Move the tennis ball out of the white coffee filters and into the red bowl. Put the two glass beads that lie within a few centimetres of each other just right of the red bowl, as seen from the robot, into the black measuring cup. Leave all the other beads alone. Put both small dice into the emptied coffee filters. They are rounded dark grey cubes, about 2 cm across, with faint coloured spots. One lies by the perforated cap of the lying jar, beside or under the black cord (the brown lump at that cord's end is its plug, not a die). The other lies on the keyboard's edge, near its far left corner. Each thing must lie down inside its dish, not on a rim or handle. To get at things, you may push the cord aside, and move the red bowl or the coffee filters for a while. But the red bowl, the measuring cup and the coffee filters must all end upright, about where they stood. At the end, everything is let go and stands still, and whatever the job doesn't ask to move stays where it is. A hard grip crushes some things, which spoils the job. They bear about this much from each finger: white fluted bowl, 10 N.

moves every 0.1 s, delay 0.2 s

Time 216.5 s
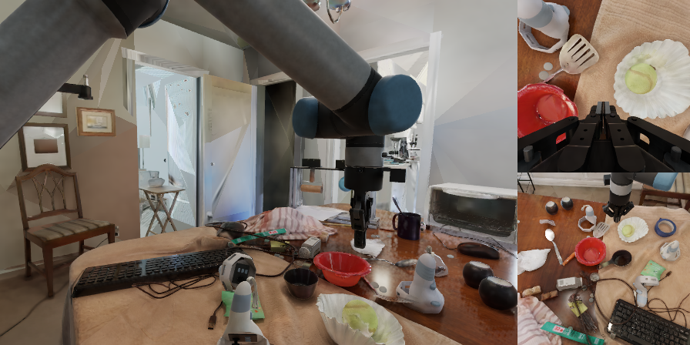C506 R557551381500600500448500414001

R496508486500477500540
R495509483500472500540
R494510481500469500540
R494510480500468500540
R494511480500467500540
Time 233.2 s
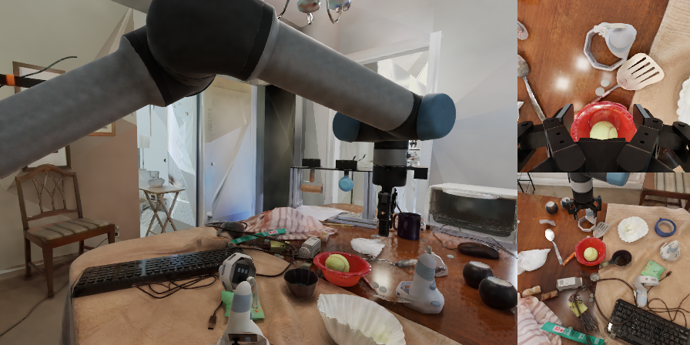C506 R582552404500600500446500416069

R501501497
hold
hold
hold
hold
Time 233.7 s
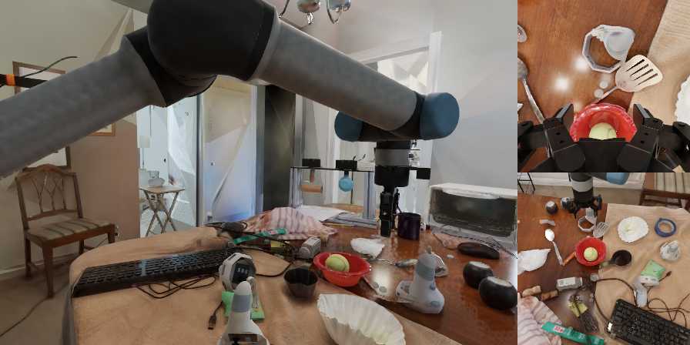C506 R582552403499600500446500416069

hold
R500506501500500500460
R500512500501500501460
R500518500501500501460
R500520500
R501523499502500502466
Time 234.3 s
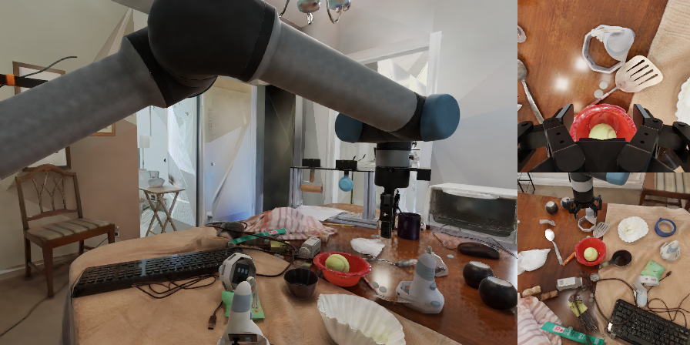C506 R582553403499600500446500416064

R501524499502500502482
R501525499502500503500
R501524499502500503500
R501524499502500503500
R502524499
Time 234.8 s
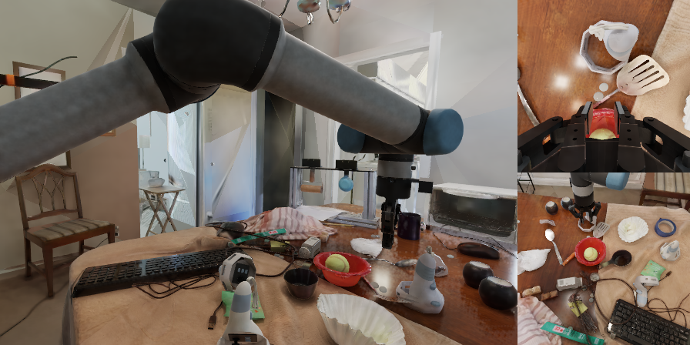C506 R582560403497600502446500416025

R502524499
R502522499501500502500
R502522499
R501523499
R501523500
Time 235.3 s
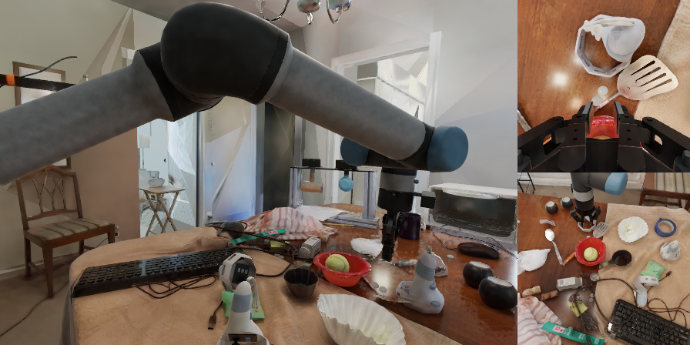C506 R583566402495600503446500416025

R501521500
R500521501
R500521501
R499521501
R499520501
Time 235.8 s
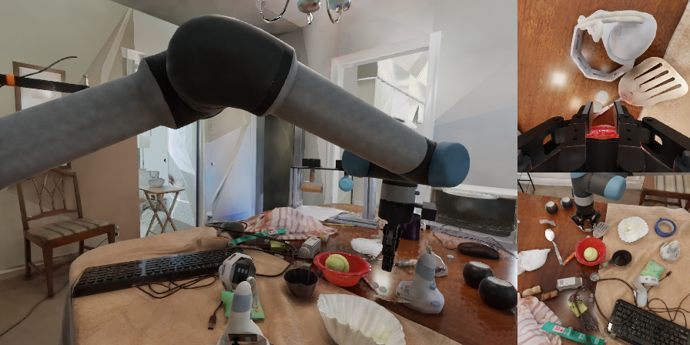C506 R583573402494600503446499416025

R499519501
R498517501
R498516501
R498515501
R498513501
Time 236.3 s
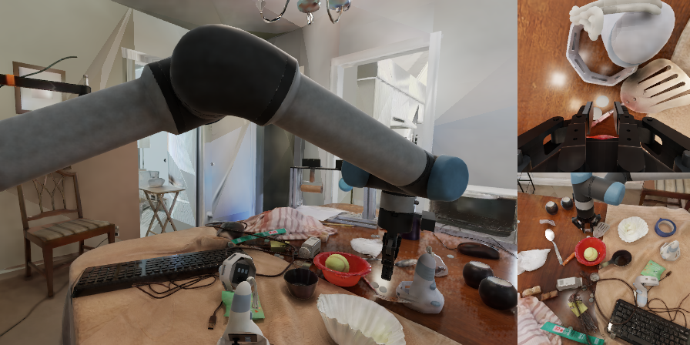C506 R583578402494600503446499416025

R498512502
R498511502
R498510502
R498509502
R498509502
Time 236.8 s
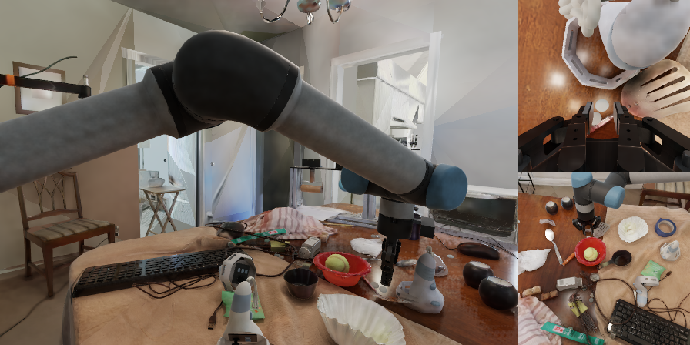C506 R583582402494600503446499416025

R498508502
R498507502
R498506502
R498506502
R498506502
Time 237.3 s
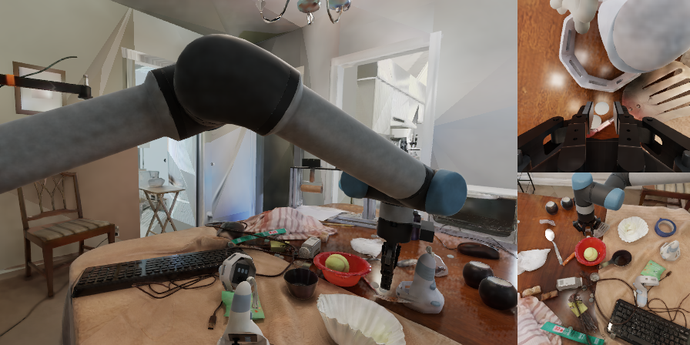C506 R583584402494600503446499416025

R498505502
R498505502
R498504502
R498504502
R498504502
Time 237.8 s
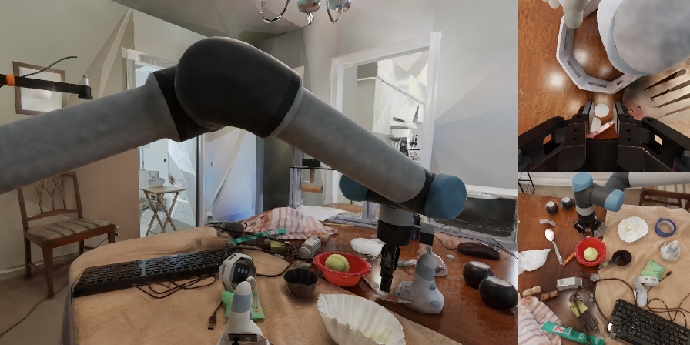C506 R583586402494600503446500416025

R498504502
R498504502
R498504502
R498504502
R498503502
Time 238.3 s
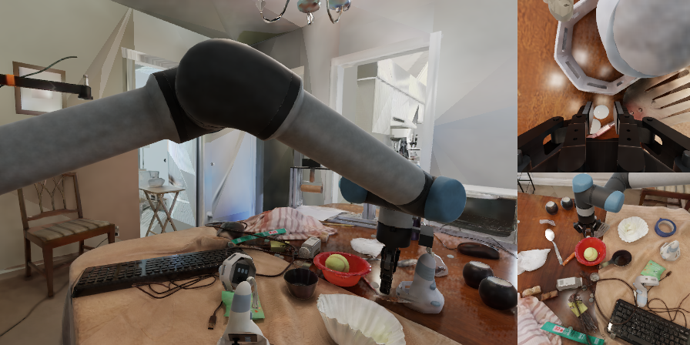C506 R583587402494600503446500416025

R499502502
R499501502
R499501502
R499500502
R499499502
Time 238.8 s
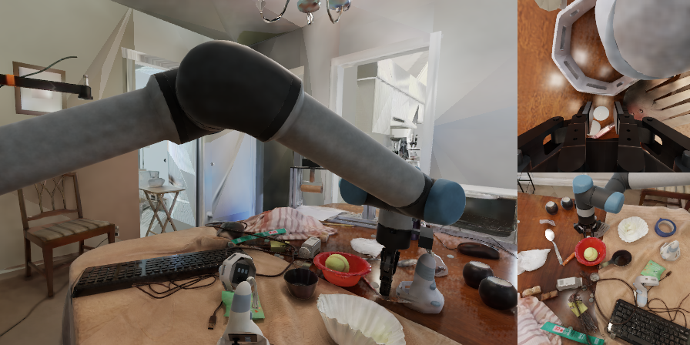C506 R582588402494600503446499416025

hold
hold
hold
hold
hold
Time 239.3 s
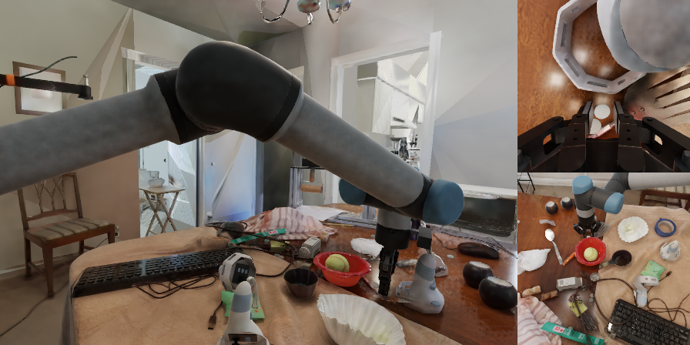C506 R582588403494600504446499416025

R501499500500500500475
R501499500500500500475
R501499500500500500475
hold
R500500500500500500484
R500500499500500500483
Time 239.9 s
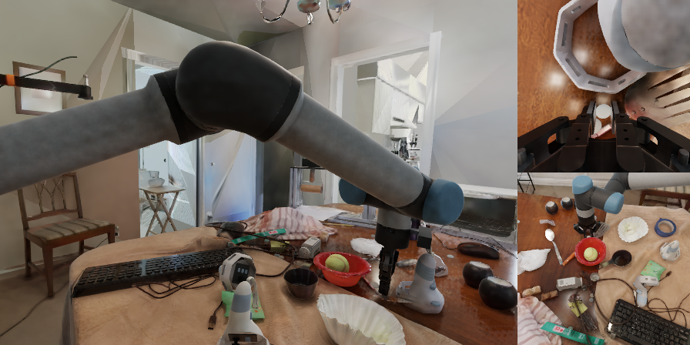C506 R582588403494600504446500416017

R500500499500500500483
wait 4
R501489499
R502478499
R495462498
R488449497
R469443495500497499490
R452440494500495498490
R438440494499493497490
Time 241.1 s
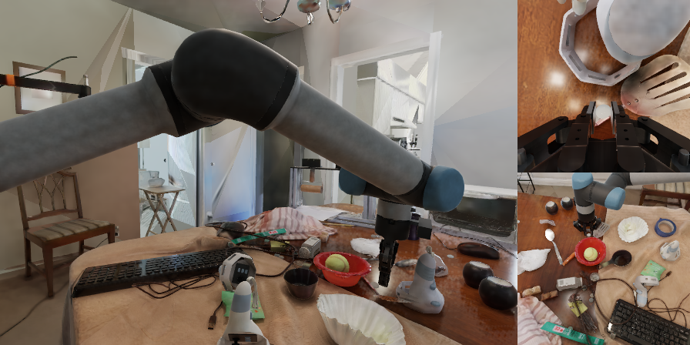C506 R581581402493600503446499416017

R448454496499493497490
R443454496499493497490
R440453496499492497490
R433449495498491497490
R430447495498491497490
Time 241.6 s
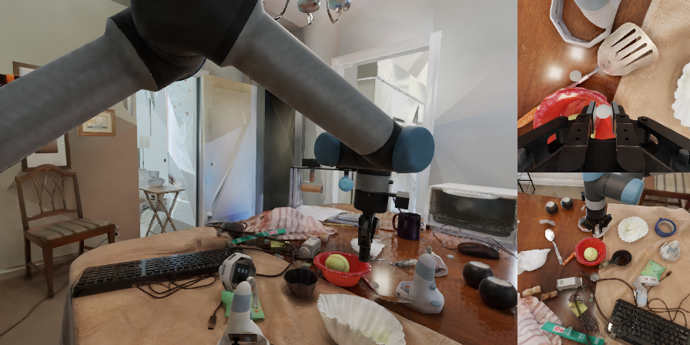C506 R566565400495600503451500413017

R430448495498490497490
R436452495499491497490
R442457496499492497490
R458468497499494497490
R473479498499496498490
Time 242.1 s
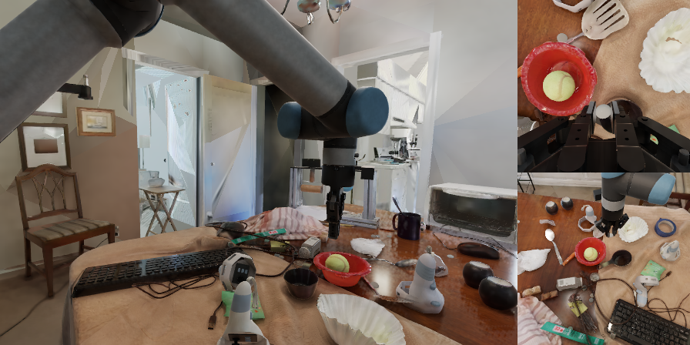C506 R546551398498600501459500409017

R485488500
R493493500
R497496501
R498497501
R499498501
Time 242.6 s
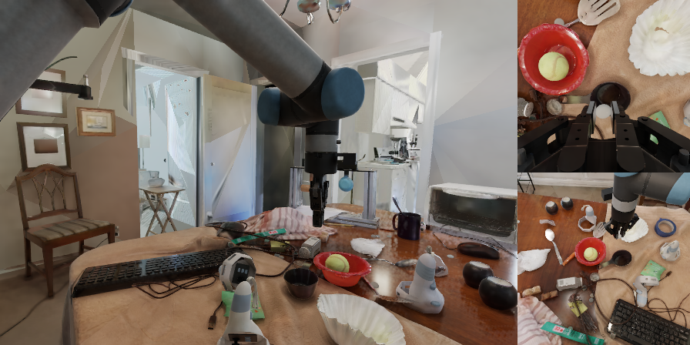C506 R538545398499600500463500407017

hold
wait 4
R499513501
R494542502
R485580503
R474612503
